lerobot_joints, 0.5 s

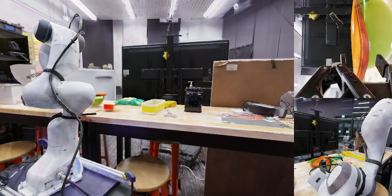R joints 39 23 33 -126 -105 83 53, 432 439 97, 98 -21 2, 2 0 -100, 54. Camera -391 -571 232, 89 44 -13, 44 -90 1
{"j1.pos": 39.2, "j2.pos": 23.5, "j3.pos": 33.3, "j4.pos": -125.9, "j5.pos": -105.3, "j6.pos": 83.3, "j7.pos": 53.0, "grip.pos": 61}

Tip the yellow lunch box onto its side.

{"j1.pos": 42.0, "j2.pos": 23.0, "j3.pos": 34.6, "j4.pos": -126.8, "j5.pos": -101.9, "j6.pos": 80.6, "j7.pos": 53.3, "grip.pos": 61}
